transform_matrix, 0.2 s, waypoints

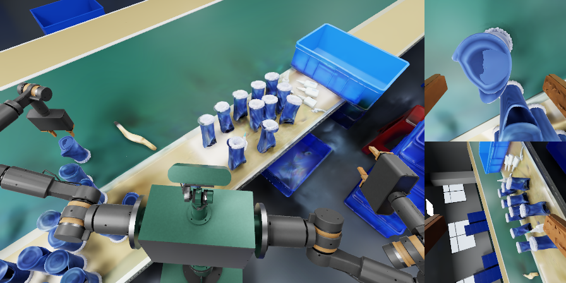R 187 -497 479, 93 0 -38, -38 3 -93, 72. L 389 667 204, 0 1 -100, 9 -100 -1, 72. Camera -195 -38 1101, 55 2 -83, 6 -100 2
right matrix: -0.011 -0.379 0.926 0.187 -1.000 0.032 0.001 -0.497 -0.030 -0.925 -0.379 0.479; gripper: 0.072
left matrix: 0.996 0.089 -0.001 0.389 0.089 -0.996 0.012 0.667 0.000 -0.012 -1.000 0.204; gripper: 0.072

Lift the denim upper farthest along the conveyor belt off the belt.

right matrix: -0.011 -0.380 0.925 0.187 -0.999 0.032 0.001 -0.497 -0.030 -0.924 -0.380 0.479
left matrix: 0.996 0.093 0.008 0.390 0.093 -0.996 0.002 0.671 0.008 -0.001 -1.000 0.200
